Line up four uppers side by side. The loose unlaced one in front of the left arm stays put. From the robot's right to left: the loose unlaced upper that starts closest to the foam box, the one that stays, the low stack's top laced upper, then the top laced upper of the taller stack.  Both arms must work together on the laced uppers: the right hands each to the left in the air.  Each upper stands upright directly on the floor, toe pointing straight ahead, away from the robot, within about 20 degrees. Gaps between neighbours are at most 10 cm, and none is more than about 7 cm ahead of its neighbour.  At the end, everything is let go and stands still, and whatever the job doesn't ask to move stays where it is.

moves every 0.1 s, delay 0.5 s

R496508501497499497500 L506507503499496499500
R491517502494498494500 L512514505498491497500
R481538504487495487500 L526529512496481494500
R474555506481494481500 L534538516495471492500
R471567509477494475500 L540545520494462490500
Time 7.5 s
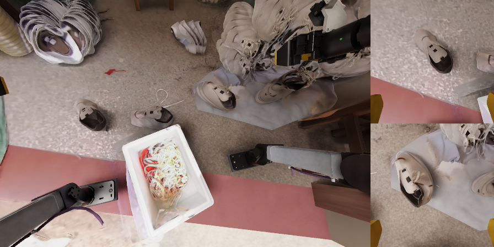C571 R584566327491587548598499521093 L391567289490588547598501518093

R473570510477495472500 L540549523494454490500
R475571509478495470500 L539554526493449490500
R476569508478495469500 L540556526493448490500
R477566507479495469500 L541555525493447490500
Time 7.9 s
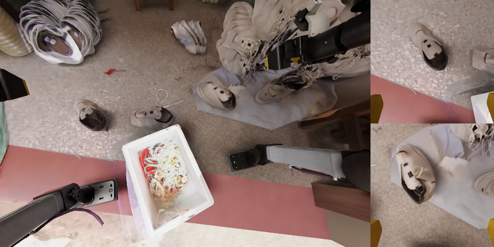C571 R579573328493591540596495527093 L397575291492591541597498524093

R477561507480494470500 L543555524494447490500
R485541504485495475500 L545556523493448489500
R493524500488496480500 L547555523493449489500
R504505495493499485500 L549551524493451488500
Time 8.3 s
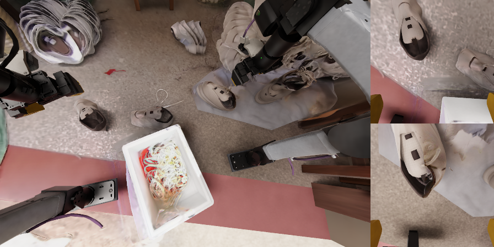C571 R566597331514598514589482542093 L414592297489596526583494555093

R509495493495500489500 L551546524494453487500
R511491490496500491500 L543533520496462488500
R510492490496499491500 L534524513496470490500
R510492491496499492500 L521510507498480493500
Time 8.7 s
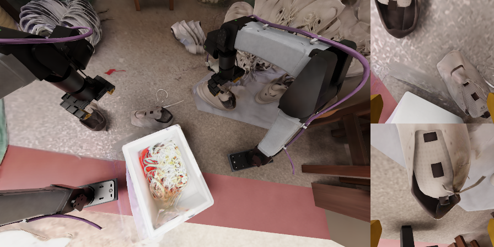C571 R555619335536593496579472554093 L429611305489599510550496587093

R509492491496499492500 L513502503498488495500
R508493491496499493500 L508499499498494497500
R507496492496500495500 L506498498497497498500
R505499494496500496500 L505499498497498499500
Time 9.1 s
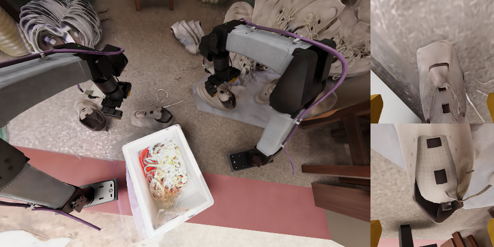C571 R554621336540592494578469555093 L442628312495600501511500599093

R503500496497500498500 L505499497497498499500
R502500498 L503500495496499500500
L502501493496500500500
L500501493496500500500
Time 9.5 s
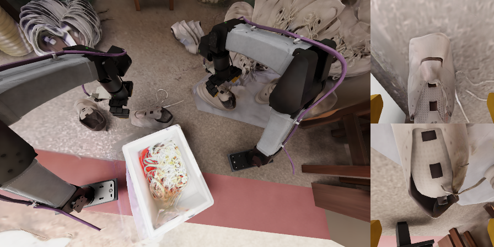C571 R555620335543590494576467555093 L445629314499600501499499600093

L499501494
L498500496
L499500498
hold
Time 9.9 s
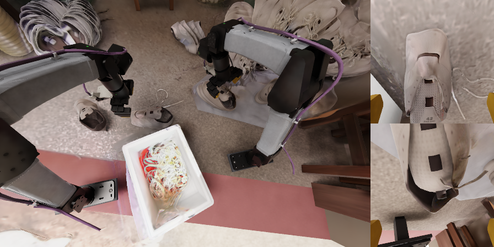C571 R557619333546588491575466557093 L446629315500600502497498600093

hold
hold
L495501500502501500500
L491503500
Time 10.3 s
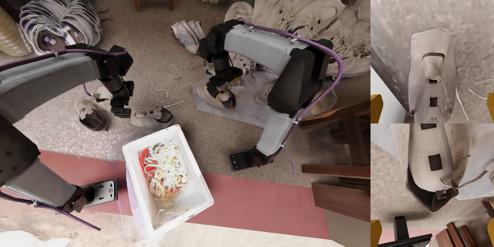C571 R557619333547588491575466557093 L446629313500600499497501600093

L486512500503501500500
L484521500504502499500
R500502500 L485538502505501499500
R500504500502499501500 L489549507506501499500
R504512501503499501500 L494555509506501499500
R508519502504499502500 L497560509505501499500
R511523505505499503500 L497556507504501499500
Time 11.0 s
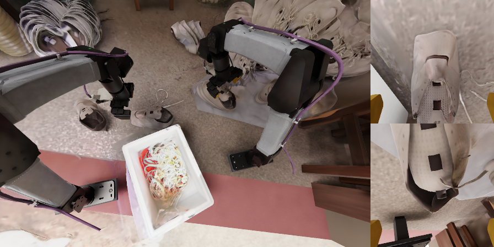C571 R557619333547588491575466557093 L446630312500600497498503600093

R513524507506499503500 L497548506504501499500
R513521509507499503500 L497537507505501499500
R511518509507499503500 L497530506505501499500
R508514509507499503500 L496525504504501500500
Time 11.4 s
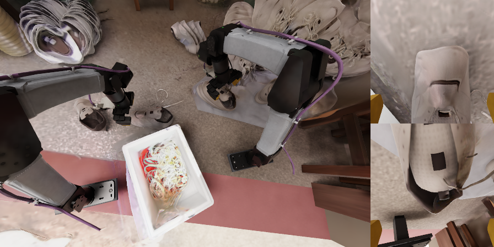C571 R558623331548587489575466558093 L442646309499600496497504600093

R508511509507499503500 L495524500
R506508508506499502500 L494521497
R505507506504500502500 L494519495500501500500
R502504505503500502500 L494514494
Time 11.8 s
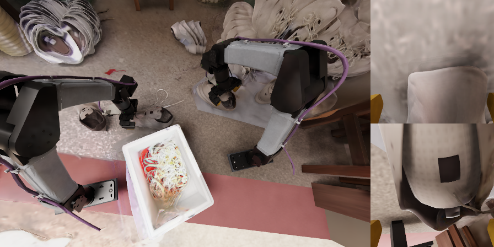C571 R563632329548587487575467558093 L442660309499600495497505600093

R500501505503500502500 L494511493
R499500505503499502500 L494507495
R498500505503499502500 L495505496
R498501505503499502500 L496504498500502501500
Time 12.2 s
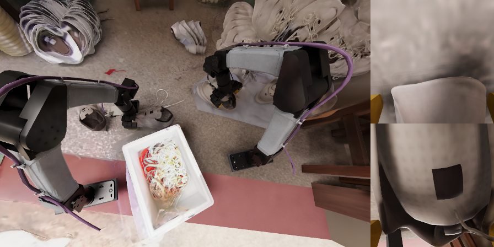C571 R566636329548587489574466558093 L443665311500600498497502600093

R497501506503499502500 L496502499501502500500
R497501506503499502494 L496502499501502500494
R497500505503499502494 L496502499501502500494
R497501505502499502489 L496502499501502500489
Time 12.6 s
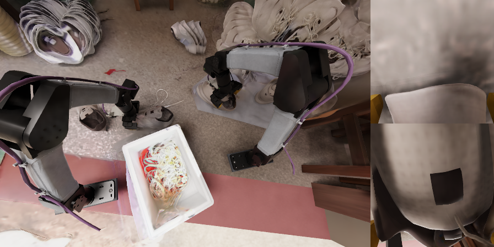C571 R566636329548587490575466557093 L443666311500600498497502600093

R497501505502499502489 L496502499501502500489
R496501504502499503489 L496503499501501501489
R496501504502500503489 L496502499501501501489
R496501504502500503489 L497501498500500501494
R496501504502500503489 L497501498500500501494
R496501504502500503494 L497501498500500501494
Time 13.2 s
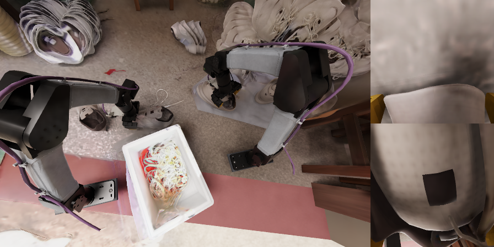C571 R566636330549587491574465558084 L443666311500600498498502600088

R496501503502500502494 L497501498500500501504
R496501503502500502494 L497501498
R496501503502500502504 L497501498
R497501503 L497501498
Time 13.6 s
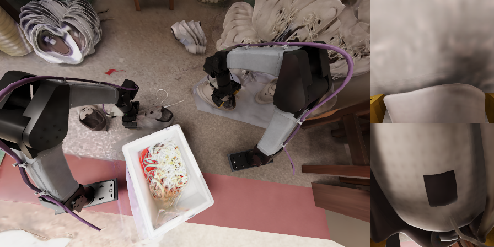C571 R566636330549587491574465558080 L443667311501600499499501600086

R498500503 L497501498
R498500502 L497501498
R498500502 L497501498
R498500502 L497501498
R499500502 L497501498
L497501498
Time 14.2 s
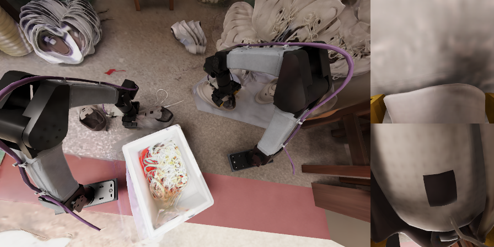C571 R566636330548587491574465558080 L443667311501600499499501600086

L497501498
R498496501 L497497498
R498493500 L497493498
R497483499 L496482501500501501500
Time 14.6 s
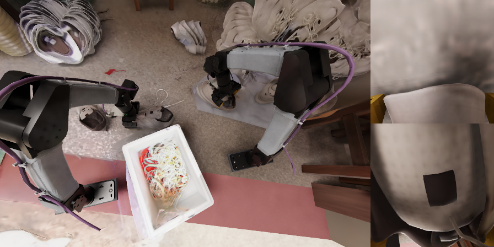C571 R566637330548587492574465558080 L443667311501600499499501600086

R496474497 L495471504500502501500
R494461496501500501500 L490465519500510501500
R495449491 L487459537501517501500
R496438485500499499500 L483461562504528500500
R498433480500498498500 L479474569502537501500
R495436477501500500500 L475493558497545503500
R491441475501503503500 L473503545493549504500
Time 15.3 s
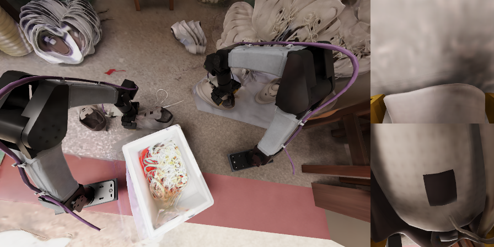C571 R565635331545589493575466557080 L442666310501600497500503600086

R475457476499511509500 L476500530492552504500
R462470478498519515500 L480495523494554504500
R446484480496527522500 L484493509495555503500
R436495479493533526500 L486495500495555503500
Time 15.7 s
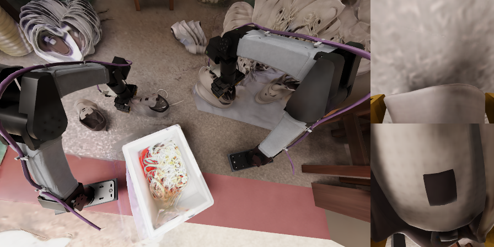C571 R559619334537593504577468555080 L437655333503600505526494596086

R430503475488537527500 L488502492495551503500
R425508475484539529500 L489508493496546503500
R422511470479539529500 L492516495497534502500
R422511467476539529500 L494525494497524502500
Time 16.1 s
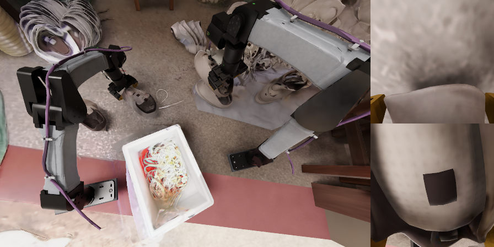C571 R549606333523597510584475549080 L431657347502600503563496578086

R425512462473538528500 L495530495498514502500
R429513458470536527500 L496530498499508502500
R444506465475530522500 L496522503501504502500
R455495474481524519500 L497514507502501502500
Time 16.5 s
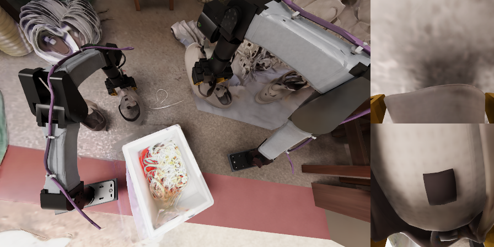C571 R526602327490599504598509517080 L427657347502600500594498534086

R472487487489516513500 L497508506
R485488493493510508500 L497505505
R494493495495506503500 L497504505
R499498494496503500500 L496503505
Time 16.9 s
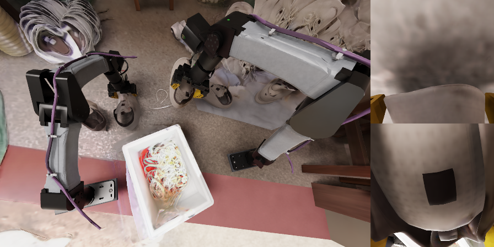C571 R504607317462592490591536480080 L427664344502600495598499518086

R501500493496502499500 L497503504502499502514
R502501492496501498500 L497503505502499502507
R502501493497501498500 L497503504502499502505
R502501493 L497503503
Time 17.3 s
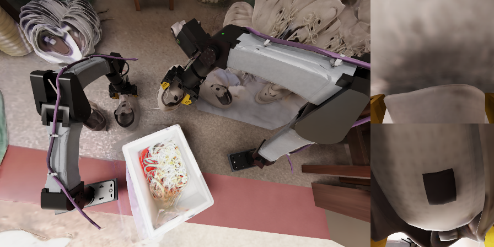C571 R495605314447584489581546463080 L427666345502600496599499517086

R503501494 L498502501
R504501496 L499502500
R503501498
R503502499
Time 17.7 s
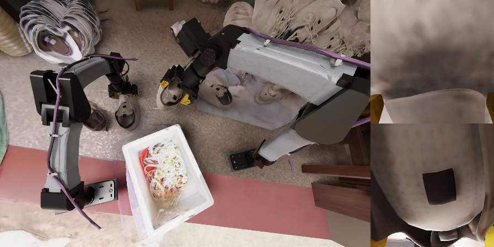C571 R494605314446584489580546461080 L426666345501600496599499517092

R502501499 L500496498
R501501500 L500492498
L500478498
L500464498
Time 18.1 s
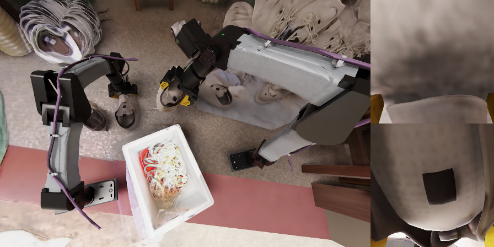C571 R494605312447584488580545460080 L426667346500600498599500517092

L501443497
L501422497
L505408491504502500500
L510400483507505501500
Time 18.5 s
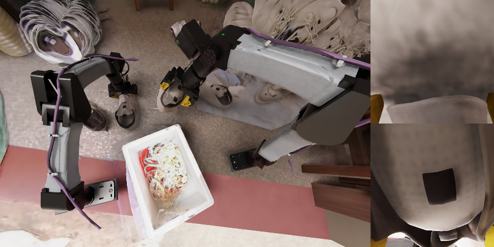C571 R495605312448584487580544459080 L426667346500600498599500517092

L518407464511509502500
L524422450513512503500
L534441441516517504500
L540450448521520504500
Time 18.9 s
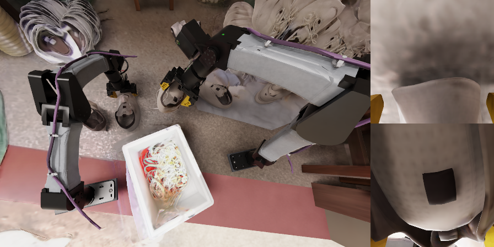C571 R495605312448584487580544459080 L426663345500600494599501517092

L542453454526521504500
L542452459528520503500
L545451465532520502500
L547451469533520502500
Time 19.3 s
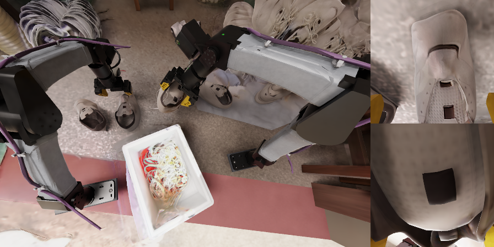C571 R495605312448584487580544459080 L426640333497600498599503514092

L553451475536521502500
L557450479539520501500
L562449487543520500500
L566446493546520498500
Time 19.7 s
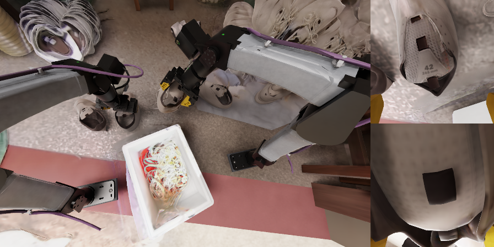C571 R495605312448584487580544459080 L439629308492599514599509491092

L568444501548520496500
L569441505549520495500
L556443508542516494500
L545445509536511492500
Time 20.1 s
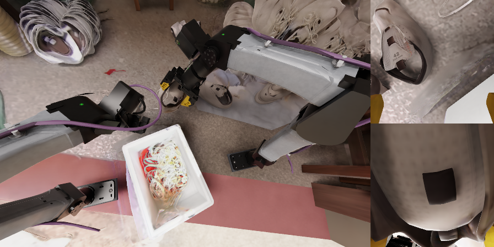C571 R495605312448584487580544459080 L456620294496590544592520467092

L527454510525505492500
L515465507517502493500
L510474504511501494500
L507480501507501495500
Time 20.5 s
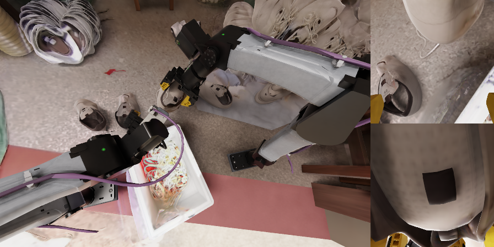C571 R495605312448584487580544459080 L476613290510568573581537454092

L507483500506502495500
L507484499505502496500
L506485499504501496500
L504487499503501496500
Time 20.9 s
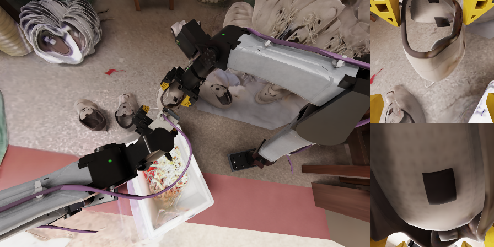C571 R495605312448584487580544459080 L484605292517551584579544457092

L502489500502500497500
L501490500502500497500
L500493500
L500495500
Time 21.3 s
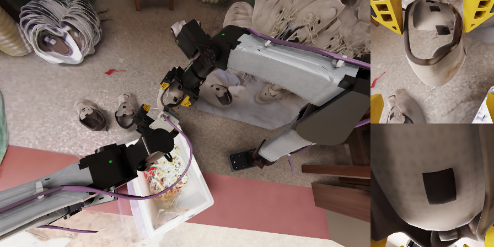C571 R495605312448584487580544459080 L485604292519548586579545458092

hold
hold
hold
hold
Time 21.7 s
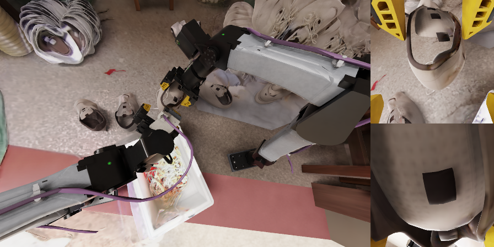C571 R495605312448584487580544459080 L486601292520546587580544459092

L503503505499502499500
L506505510499503498500
L511507523499504496500
L516511534499505495500
L516519539498504497500
L519521538498504498500
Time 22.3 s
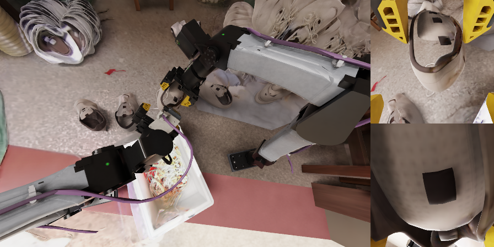C571 R495605312448584487580544459080 L486600292520545587580543459092

L519514532499504498500
L518510527499504497500
L515507520499504497500
L512507516499503497500
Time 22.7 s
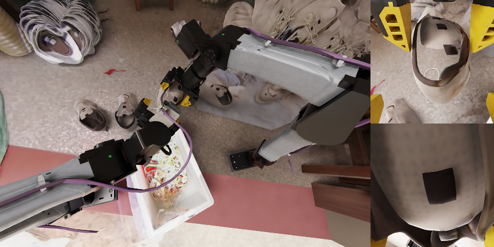C571 R495605312448584487580544459080 L486600297522543587581542459092

L510506511499503498500
L509505509499503498500
L508504507498503499500
L508505506498503499500
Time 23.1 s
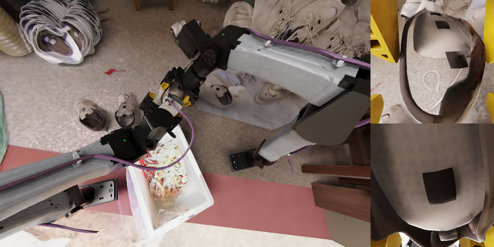C571 R495605312448584487580544459080 L488607307521545587581542459092

L507505505498502499500
L507505504498502499500
L506505503498502499494
L505504503498502499494
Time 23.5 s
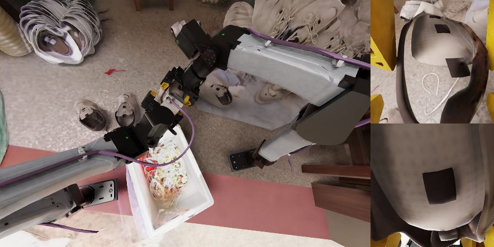C571 R495605312448584487580544459080 L489607308522544587581542458092

L505504503498502499489
L505504503498502499489
L504504503499501499489
L503504503499501499489
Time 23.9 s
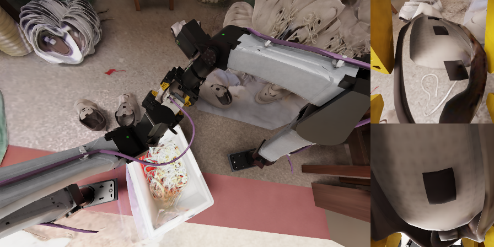C571 R495605312448584487580544459080 L490607309523544587581541458092

L502503502499501500489
L502503501499501500489
L501503500499500500489
R499500498 L500502500499500500489
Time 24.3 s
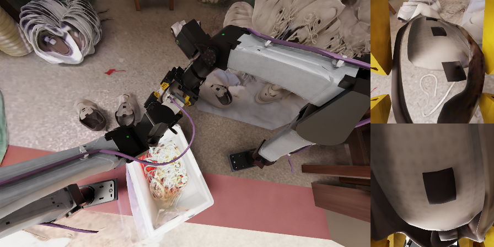C571 R495605312448584488580544459080 L490608309524545586580541457076

R499499498 L500502500499500500494
R499499498 L500502499499500500494
R499500498 L500502499499500500494
R498499498 L500502499499500500504
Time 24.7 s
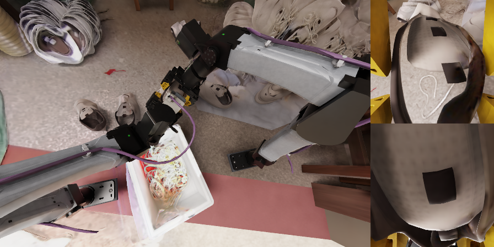C571 R495605312448585488580544459080 L491608310524545586581540457070

R499499498
R499499498
R499500498 L500502499
R499500498 L500502499
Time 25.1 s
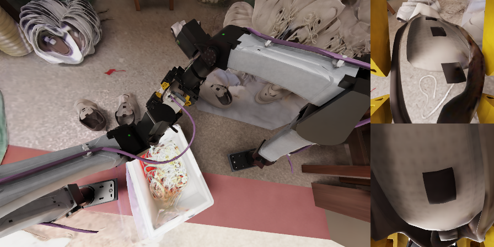C571 R495605313448585489580544459080 L491608310524545586581540457070

R499499498
R499499498
R499499498
R499499498
R499499498
R499499498
R499499498
R499499498
R499499498
R499499499
R499499499
R499499499
R499499499
R499499499500499501514
R499499499499499501514
R499500500500500500509
R502502505503501498500 L499495501
R502503506503502497500 L500493502503500501500
R502503506503502497500 L499493502503500501500
R505499506503502497500 L499494501503500501500
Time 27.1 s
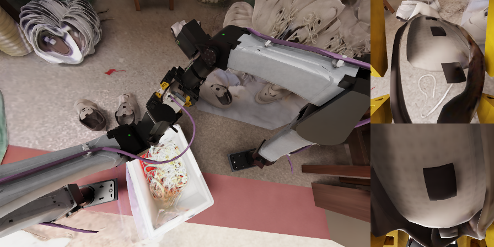C571 R495605312448584488580544459083 L491608310524545586581540456070

R507496507503502497500 L499495501
R514487508503502497500 L498497501
R521479510503502497500 L497499500
R537476513504504496500 L490501499502499498500
R552477516504506494500 L484502498502498497500
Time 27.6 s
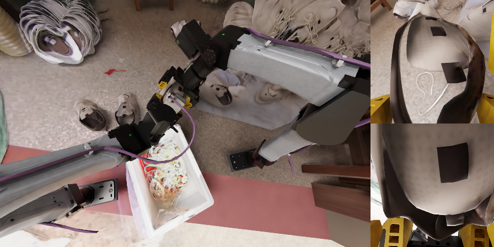C571 R494604311446583484580545459092 L491610309524548585581539455070

R570483518504509490500 L465498496502496495500
R580492517503510487500 L450488495503493492500
R588502515502511484500 L434476493505491488500
R592509513501511482500 L428470492506489486500
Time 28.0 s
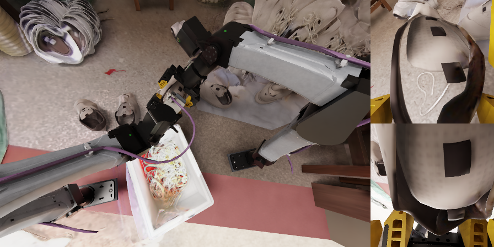C571 R495602311446583485580545460092 L491610309524548585580540455070

R592510512501511482500 L425474490505489485500
R592508512501511482500 L425480489504489485500
R591507511501510482500 L425488487502490487500
R591507509500510482500 L425495484499491488500
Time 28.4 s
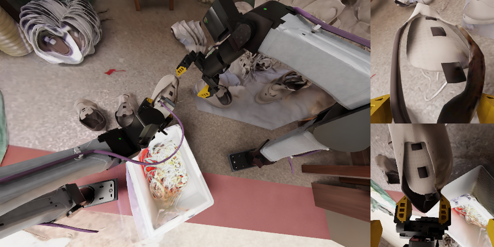C571 R509594318445584494577547457092 L482616307521551583580540455070

R590507507500509482500 L427501483498492489500
R590507505499509482500 L430505481497494489500
R589506505499509483500 L433511480497496490500
R588504505499509483500 L437514480496498490500
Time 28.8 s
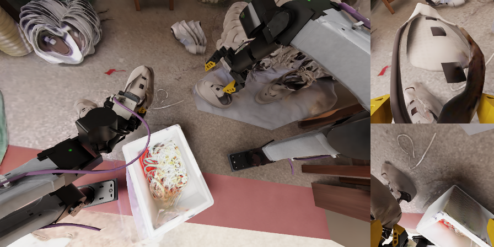C571 R534594325455589504575540448092 L456607305515544589590532469070

R587502507499509484500 L441516481497500490500
R586501509499508484500 L445516483498501490500
R586503511498508484500 L447517484500503490500
R585508511497509484500 L448518487501504490500
